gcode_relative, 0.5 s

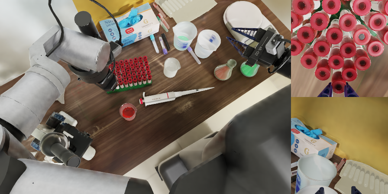R 296 -185 176, 88 46 -9, 46 -82 35, 29. L 370 249 89, 4 -8 -100, -88 -47 0, 14. Camera 109 235 759, 23 -13 -97, -48 -88 0

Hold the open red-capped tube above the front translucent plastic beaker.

T1 G91 G1 X0.0 Y0.0 Z0.0 A0.0 B0.0 C0.0 S30.4
T2 G91 G1 X0.2 Y-0.5 Z75.7 A0.0 B0.0 C0.1 S0.0
